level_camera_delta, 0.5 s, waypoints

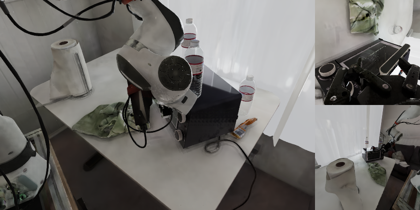R -19 440 588, -13 70 70, -16 -72 68, 86. Camera 634, -4 62 78, 100 6 0

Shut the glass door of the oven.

R477476480500497503501
